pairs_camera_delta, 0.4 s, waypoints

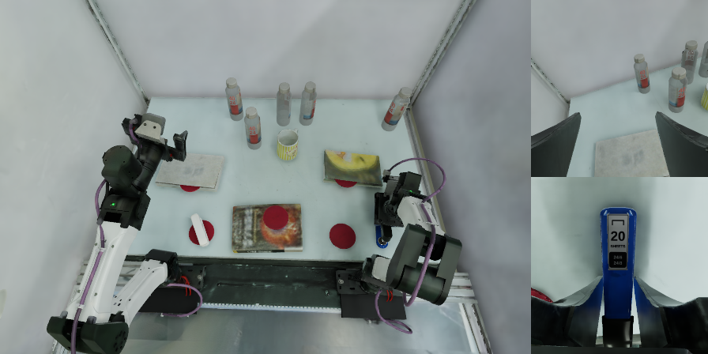R 392 151 975, 8 20 98, 99 9 -10, 37. L -257 -127 762, 23 -86 45, 95 29 7, 87. Camera 950, -3 -50 -86

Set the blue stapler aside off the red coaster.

R: position x=+1 y=+1 z=+0 rotation rx=-0.4 ry=+0.2 rz=+0.5 grip=+22 | L: position x=+0 y=+0 z=+0
